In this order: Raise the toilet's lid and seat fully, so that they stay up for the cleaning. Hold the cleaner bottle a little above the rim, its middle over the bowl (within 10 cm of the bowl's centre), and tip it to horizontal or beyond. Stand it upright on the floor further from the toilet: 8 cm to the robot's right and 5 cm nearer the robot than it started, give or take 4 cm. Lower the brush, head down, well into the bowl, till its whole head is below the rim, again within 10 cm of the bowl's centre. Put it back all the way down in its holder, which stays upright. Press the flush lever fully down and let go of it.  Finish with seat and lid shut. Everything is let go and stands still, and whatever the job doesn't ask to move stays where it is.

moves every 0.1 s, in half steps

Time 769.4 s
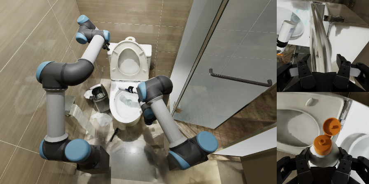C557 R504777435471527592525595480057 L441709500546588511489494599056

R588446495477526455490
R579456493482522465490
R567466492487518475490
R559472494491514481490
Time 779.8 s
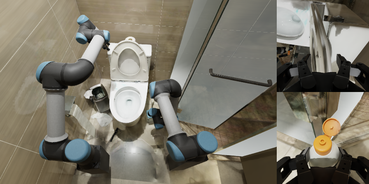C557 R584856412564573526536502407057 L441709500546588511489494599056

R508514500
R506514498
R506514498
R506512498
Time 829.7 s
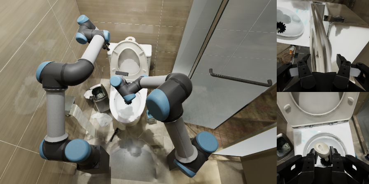C557 R476744430510583555599500483025 L441709500546588511489494599056

R506442500
R506442502
R506440502
R506442502
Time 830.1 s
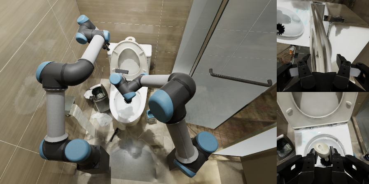C557 R476738429510583555599500483025 L441709500546588511489494599056

R512444503502502500490
R516446503502504498490
R522446501502506498490
R526446502502508498490
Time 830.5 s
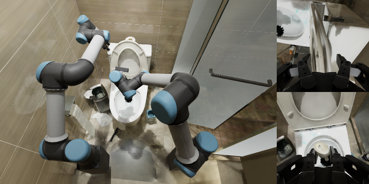C557 R478733429511583555598499482025 L441709500546588511489494599056

R528446502504510498490
R528446502504510498490
R530446502504510498490
R528450502502508498490
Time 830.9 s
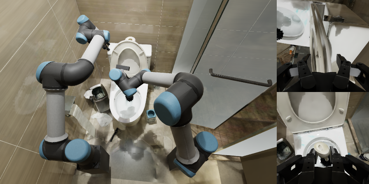C557 R480728429513582555598499478025 L441709500546588511489494599056

R534458502502510496490
R540464502502512496490
R546470501502516496490
R552474501502518496490
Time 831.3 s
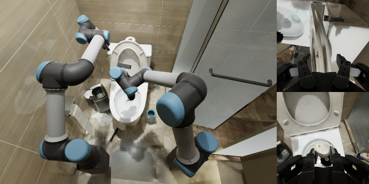C557 R484724429516582555597498474025 L441709500546588511489494599056

R554476499502518496490
R556478499502518494490
R556478497502518494490
R548480499500516494490
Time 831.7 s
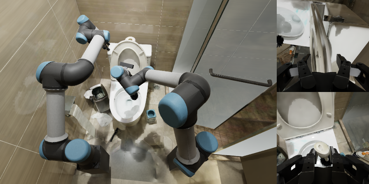C557 R490722429522581554594496467025 L441709500546588511489494599056

R550486497500516496490
R550492497500516496490
R552496497502518496490
R554500497502518494490
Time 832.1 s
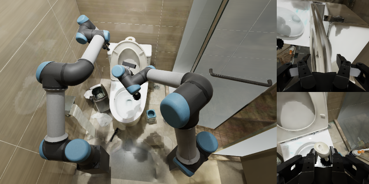C557 R495721429526581552592495461025 L441709500546588511489494599056

R556500497502518494490
R556502497500520494490
R558502498500520494490
R548500497500516496490
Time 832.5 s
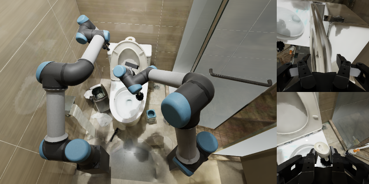C557 R501722428532580550589493455025 L441709500546588511489494599056

R548502497502516496490
R548504497502516496490
R550508497502518496490
R552510497502518494490
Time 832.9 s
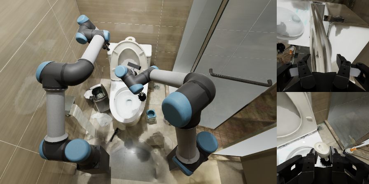C557 R506724428536580548586492449025 L441709500546588511489494599056

R554510497500518494490
R554512497500518494490
R554512497500520494490
R546508497500516496490
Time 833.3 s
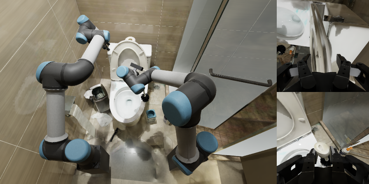C557 R511726427541579545581490443025 L441709500546588511489494599056

R544510497502516496490
R544514497502516498490
R544516497502518498490
R546520497502520498490
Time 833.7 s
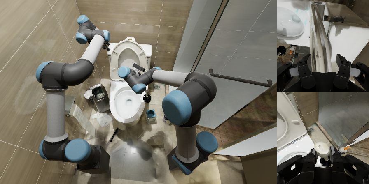C557 R516728427545578543577490437025 L441709500546588511489494599056

R548520497502520496490
R548524497500520496490
R550526497500520496490
R540520496500516496490
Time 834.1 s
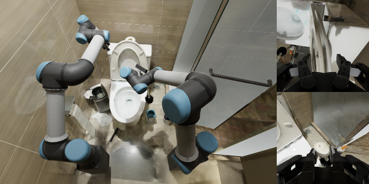C557 R521730427549578540572490431025 L441709500546588511489494599056

R536524496500516498490 L498502500504502500492
R534528496500516498490 L496504500506504502492
R534534498502518498490 L494508500510506505492
R534538498502518500490 L492506500514506505490
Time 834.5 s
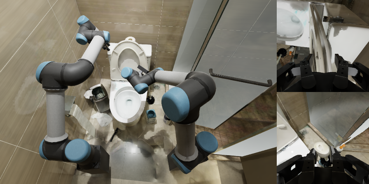C557 R524733426551578537567490427025 L441711500546588512490492599048

R536540498502520500490 L490506499516508507500
R536540498502520500490 L490504499516508507500
R534538498502520500490 L492504500516508507500
R532540498500520500490 L492504500516508507493
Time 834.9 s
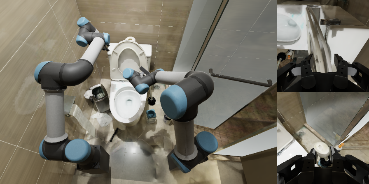C557 R528738426554578533561491421025 L439712500544588516494485599046

R530542496500520500490 L492504500516508507494
R528546496500520502490 L492504500516508507494
R526548496502520502490 L492504500516508507490
R526548496502520502490 L492504500516508507500
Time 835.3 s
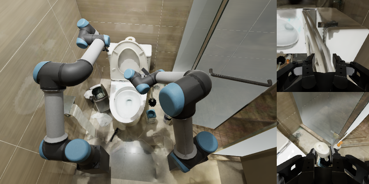C557 R531743426556578529555492417025 L438713500542589520497479598040

R526548498502520502490 L492504500516508507500
R524546497502520502490 L492502500516508507500
R522548497502520504490 L492502500516508507495
R522548497502518504490 L492502500516508507495
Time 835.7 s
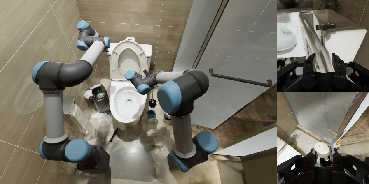C557 R533748426557578525548494413025 L437714500540588524501473596036

R520548497502518504490 L492502500516508505495
R520548497502518504490 L492504500516508505490
R520550497502520504490 L492504500516508505500
R520550497502520504490 L492504500516508507500
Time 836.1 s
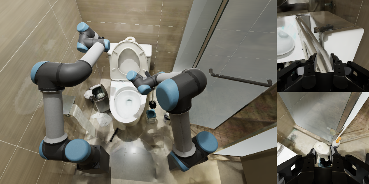C557 R535754426557579522542495409025 L436716500539588528505467594028

R520550497502520504490 L490504499516508507500
R516540497500516502490 L492500500512506507505
R516540497500514502490 L492500500512506505496
R516540497500514502490 L494500500512506505500
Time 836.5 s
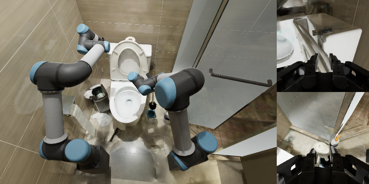C557 R537759425557580518535496406025 L435717500538587532509463592028

R514542499502516502490 L494502500514508505500
R514546499502516504490 L492502500514508505492
R514548499502518504490 L492502500514508507500
R514548499502518504490 L492502500514508507500
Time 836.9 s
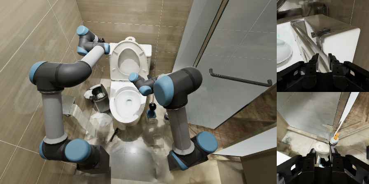C557 R538764425557581515529497404025 L434718500537586535512458590022

R516548499502518504490 L490502499514508507500
R514544499502516504490 L490502499514506505500
R514546501502514502490 L492502500514506505492
R512546501502514502490 L492502500514506505492
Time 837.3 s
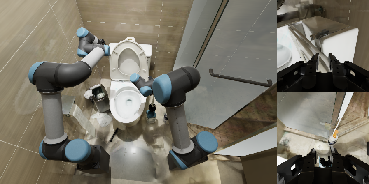C557 R540770425557581512523498403025 L433719500536585539516454587022

R510548501502514502490 L490502501514506507492
R510548501502514502490 L490502501514506507490
R510550501502512504490 L490502501514506507500
R510550501502512504490 L490502499514508507500
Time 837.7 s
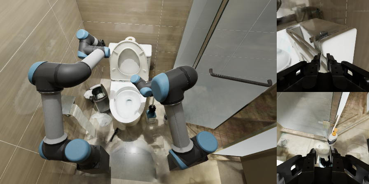C557 R540776425557582510518499402025 L432720500535584542520450584013

R510550501502512504490 L490502499514508505500
R508548500502512502490 L490502499514508505500
R508548500502510502490 L490504499514506505494
R506548500502508502490 L490504499514506505494
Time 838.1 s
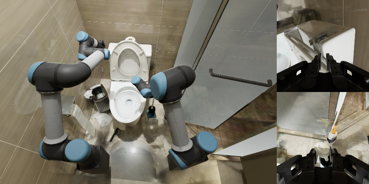C557 R541781425556582508513500401025 L431721500534582546524446581012

R504548500 L490506501516506507494
R504550500 L490506501516506507490
R504550500 L488506501516506507500
R504550500 L490508501514508507500
